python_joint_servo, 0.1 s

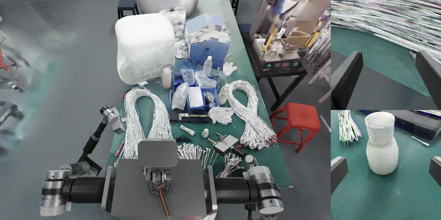R joints 80 -75 -73 -99 72 58 -65, 439 -351 70, 71 53 -47, 59 -81 -3, 65. L joints -110 -84 126 -121 -17 120 24, 472 271 160, 21 -11 -97, -92 -36 -15, 44. Camera -147 -21 1301, 55 0 -84, 1 -100 0
right.servo_j([1.389, -1.313, -1.266, -1.727, 1.250, 1.015, -1.132])
right.gripper.move(0.065)
left.servo_j([-1.923, -1.470, 2.198, -2.118, -0.293, 2.097, 0.418])
left.gripper.move(0.044)

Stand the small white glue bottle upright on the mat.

right.servo_j([1.383, -1.321, -1.269, -1.715, 1.280, 1.003, -1.175])
right.gripper.move(0.064)
left.servo_j([-1.919, -1.477, 2.199, -2.120, -0.290, 2.099, 0.446])
